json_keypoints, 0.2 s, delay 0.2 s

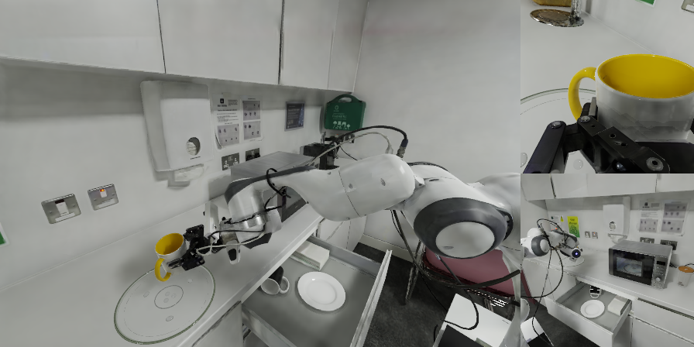R 720 551 120, 48 83 -28, 88 -44 20, 81. Camera 144 662 548, 74 -59 -32, -62 -78 0
{"arm": {"points": [661.7, 451.8, 154.3, 675.2, 573.6, 110.2, 763.8, 529.0, 130.4]}}

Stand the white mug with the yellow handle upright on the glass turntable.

{"arm": {"points": [670.8, 497.6, 117.8, 709.1, 613.1, 94.3, 760.7, 579.7, 94.7]}}
